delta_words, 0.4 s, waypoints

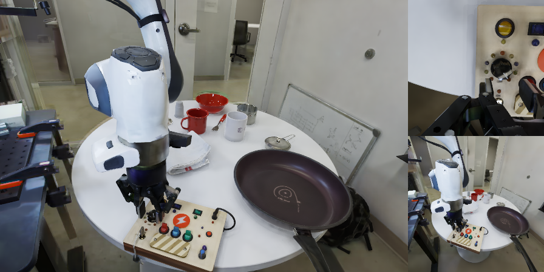R -90 415 345, 1 100 -1, 96 -1 -28, 37. Camera 474, 3 51 86, 100 -7 0

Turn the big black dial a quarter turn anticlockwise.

R right 2 down 3 away 16 tipaway 1 cw 1 tipleft 1 close 1
